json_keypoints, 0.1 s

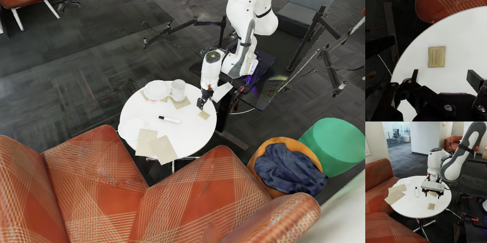R 431 22 106, 0 0 -100, 100 -4 0, 84. Camera 1084 396 1027, -43 -36 -83, -64 77 -1
{"arm": {"points": [430.8, 21.5, 225.8, 378.5, 23.6, 105.9, 482.8, 19.5, 105.8]}}

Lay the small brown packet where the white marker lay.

{"done": true}
